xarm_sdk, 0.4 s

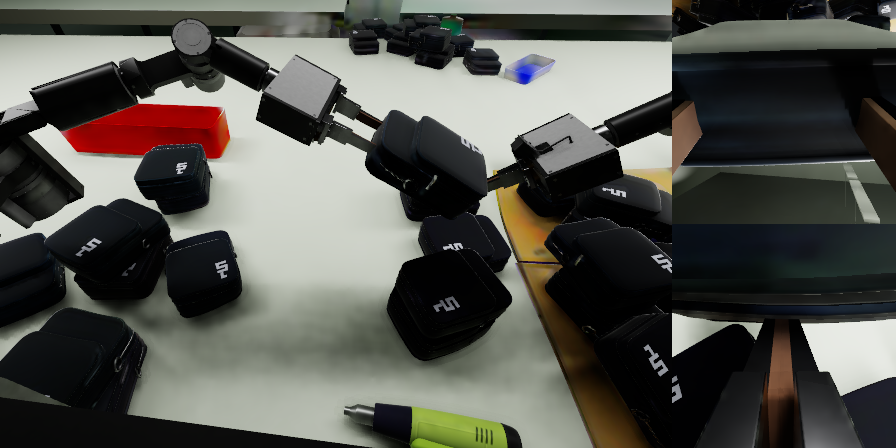R 560 -182 262, -7 82 -57, 98 -4 -17, 0. L 578 0 339, -10 -91 -40, 99 -11 -1, 61. Base. Head 6 47. Camera 132 8 612, 68 8 -73, 11 -99 0
right.set_servo_cartesian([560.0, -182.3, 261.6, -163.4, -53.4, 74.4])
right.set_gripper_position(0)
left.set_servo_cartesian([577.9, -0.3, 339.2, -179.2, 66.7, 84.6])
left.set_gripper_position(705)
base.move(0.0, 0.0, 0.0)
head.move(6.0, 47.0)

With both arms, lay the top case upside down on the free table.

right.set_servo_cartesian([557.5, -178.4, 264.3, -163.2, -53.7, 74.4])
left.set_servo_cartesian([575.9, -0.4, 337.3, -170.1, 66.1, 94.4])
left.set_gripper_position(699)
base.move(0.0, 0.0, 0.1)
